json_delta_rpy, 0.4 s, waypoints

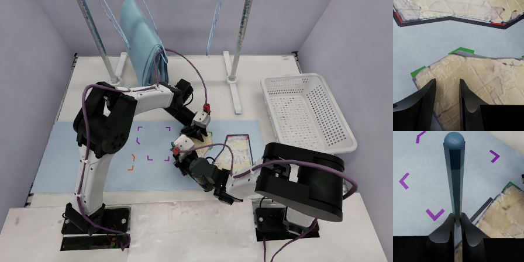R 217 63 42, 68 66 -30, 70 -71 2, 7. L 296 -42 23, -44 -77 -47, -87 49 2, 24. Camera -10 7 692, 44 -3 -90, -1 -100 3

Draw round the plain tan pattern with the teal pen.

{"right": {"position": {"x": -48.6, "y": -11.3, "z": -12.2}, "rotation": {"roll": -2.3, "pitch": 2.2, "yaw": 6.2}, "grip": 0.00}, "left": {"position": {"x": -0.5, "y": 1.2, "z": -2.3}, "rotation": {"roll": 0.6, "pitch": 0.1, "yaw": 0.0}}}
